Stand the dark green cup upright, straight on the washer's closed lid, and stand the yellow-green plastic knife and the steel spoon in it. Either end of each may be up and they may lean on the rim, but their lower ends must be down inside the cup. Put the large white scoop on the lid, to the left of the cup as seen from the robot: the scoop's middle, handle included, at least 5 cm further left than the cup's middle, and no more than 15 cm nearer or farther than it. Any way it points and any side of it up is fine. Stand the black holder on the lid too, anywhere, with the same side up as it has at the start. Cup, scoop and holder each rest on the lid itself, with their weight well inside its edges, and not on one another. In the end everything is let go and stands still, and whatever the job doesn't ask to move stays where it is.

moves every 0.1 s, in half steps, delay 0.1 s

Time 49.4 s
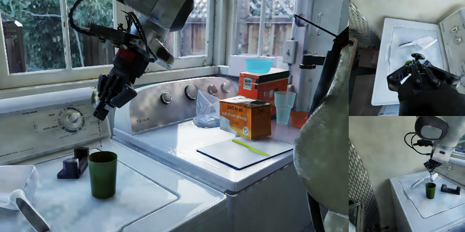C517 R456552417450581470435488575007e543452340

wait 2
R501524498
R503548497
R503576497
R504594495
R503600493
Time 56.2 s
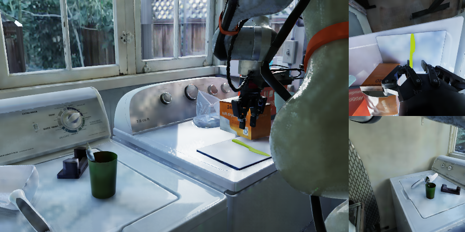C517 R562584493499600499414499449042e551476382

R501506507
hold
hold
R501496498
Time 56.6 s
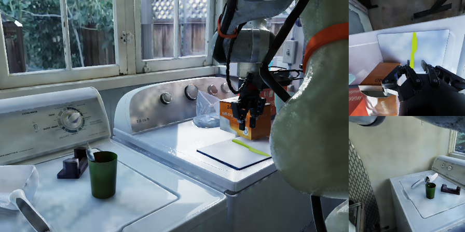C517 R562586494500600499415500448042e550477383

R502496496
R502496496
R502498496
R502498496
R502498496
R500498496
R500498496
R500498496
R500498496
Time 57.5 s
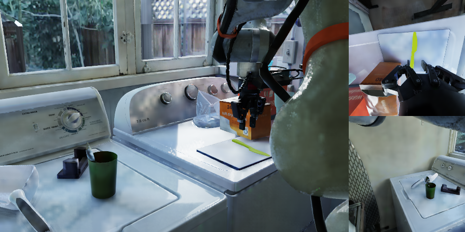C517 R563585495501600499415500448042e550478383

R500498496
R498498495
R498498495
R498498495
R500518496
R502538494499502502500
R504564495
R506584502502504501500
R503586508
R500580511
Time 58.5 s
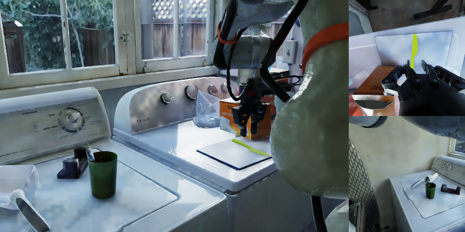C517 R564593492502600498415501448042e550479384

R495558513503504503500
R492538514504504506500
R489526515504504506500
R489520515504502506500
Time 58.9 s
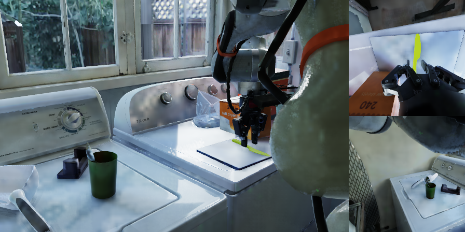C517 R565600492503600498414501448042e550482386

R490520513504502506500
R488522512504502506500
R488524512504502506487
R489524511504502506487
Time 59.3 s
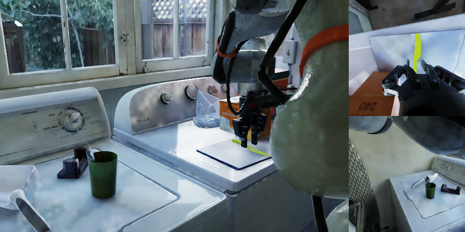C517 R565600492503600499414502448039e550482387

R491524511502502505461
R491522511501502507470
R490520513501502507472
R490518513504502506480
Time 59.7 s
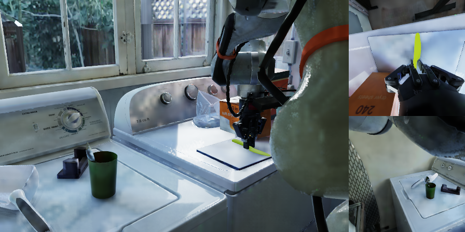C517 R564601492503600498414502448015e549483387

R490516513504502506485
R490518513504502506485
R491518511501502507485
R492518510502502505490
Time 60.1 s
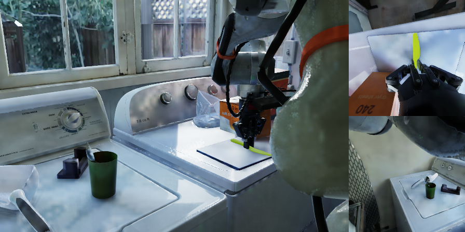C517 R564601493502600499414501449015e550483387

R494518508
R494516508
R494516508
R494516508
R482496492500500504490
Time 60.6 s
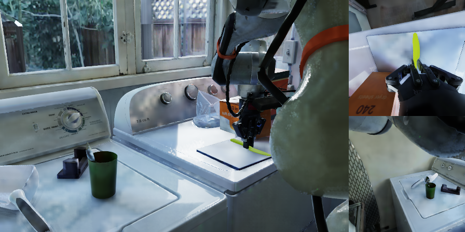C517 R564601493501600499414501449015e550482387

R466474477500498506490
R435448453500486520490
R409424427502474531490
R390404406502460546490
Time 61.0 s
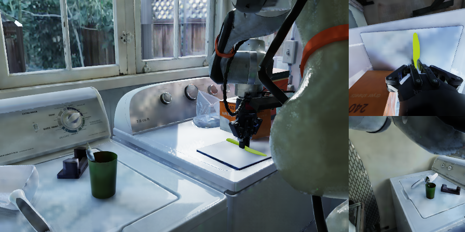C517 R556599491494600499417495445015e551479384

R383392392502450557490
R381394381501444564490
R379398375501440565490
R377406375503440566490
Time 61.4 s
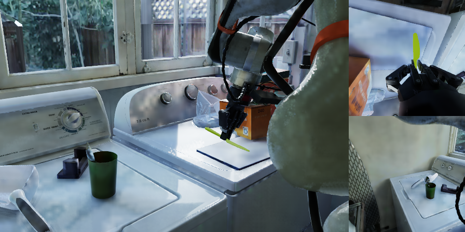C517 R537587479465593496439474426015e554470376

R374412377503440566490
R373418379503440566490
R373418384503438564490
R374420386503438566490
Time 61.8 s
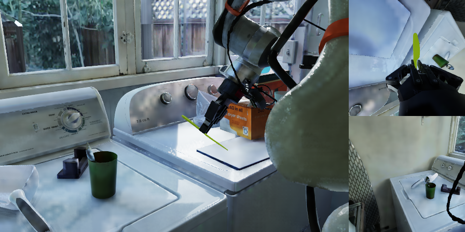C517 R517576463438577482476460412015e557466371

R373418388504440567490
R375418391504440567490
R377422394504440569490
R378424399502440568490
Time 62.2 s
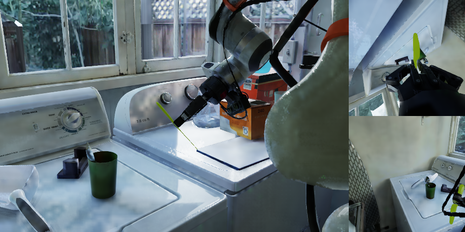C517 R496565447425554462517461410015e558466372

R378426403502440568490
R379426410501440570490
R382426414501440570490
R388434420502442568490
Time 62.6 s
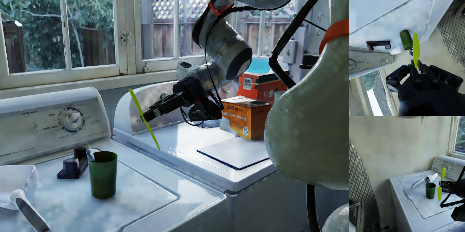C517 R476556431425529440554474420015e556471377

R392440426501442565490
R410458440501452555490
R427472456498460545490
R462484477499472528490
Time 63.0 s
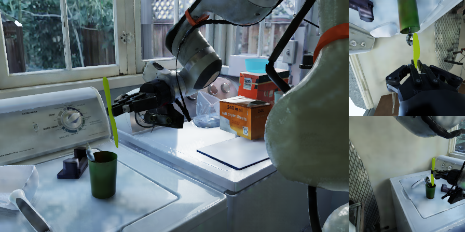C517 R459550419436510423576495436015e552479384

R490488494497482516490
R509488504499488508490
R517486505500490504490
R519486501501492503490
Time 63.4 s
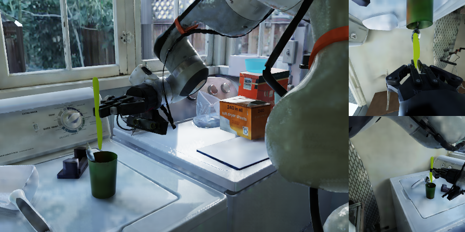C517 R456550419439505421579499439015e550483387

R519488497500492500490
R517494496500492500490
R512500497
R507504499
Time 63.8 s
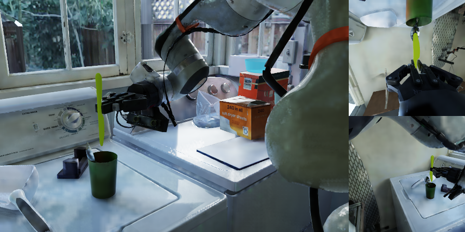C517 R458547418442504419581500441015e550484388

R503506499
R498504499
R498502499
hold
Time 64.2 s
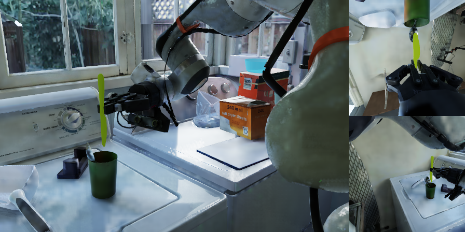C517 R459548419442504419582500442015e550484388

hold
hold
hold
hold
